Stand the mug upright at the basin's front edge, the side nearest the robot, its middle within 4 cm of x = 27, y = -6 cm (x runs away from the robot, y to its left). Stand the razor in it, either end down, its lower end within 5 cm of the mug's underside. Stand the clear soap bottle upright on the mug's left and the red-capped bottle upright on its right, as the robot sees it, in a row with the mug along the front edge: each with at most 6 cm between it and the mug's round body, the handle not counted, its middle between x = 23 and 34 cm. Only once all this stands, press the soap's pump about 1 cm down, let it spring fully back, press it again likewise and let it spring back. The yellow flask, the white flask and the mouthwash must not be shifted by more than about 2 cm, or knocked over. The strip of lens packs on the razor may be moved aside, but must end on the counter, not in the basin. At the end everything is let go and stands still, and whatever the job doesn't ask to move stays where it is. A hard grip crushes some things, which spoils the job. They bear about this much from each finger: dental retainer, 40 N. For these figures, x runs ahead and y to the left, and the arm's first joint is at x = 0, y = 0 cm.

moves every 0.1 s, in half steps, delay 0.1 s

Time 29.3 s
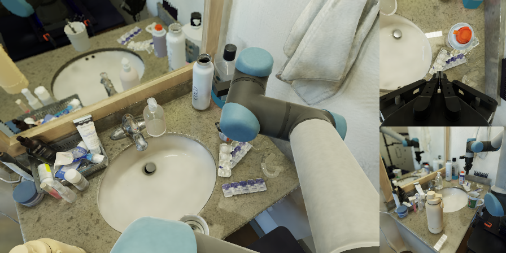C557 R534661347500600500594500535008

R514482607500500500540
R518488625500500500540
R516498617500500500540
R514504603498500501540
R511506576498500501531
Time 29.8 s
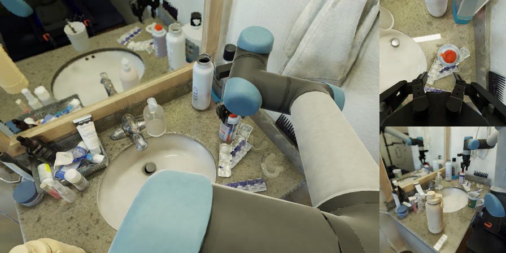C557 R536658362500600501594500535060

R507508556498500501519
R504506535500500500507
R502506519
R502504510
R502504504
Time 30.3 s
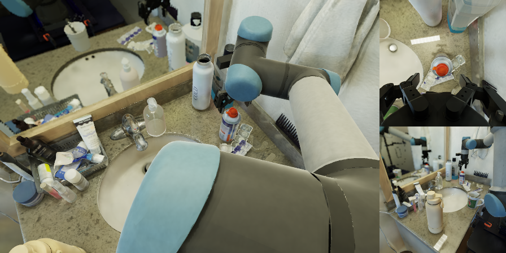C557 R537659371500600500594500535085

R501504502
R501504502
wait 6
R500512500
R501524502
R501550502
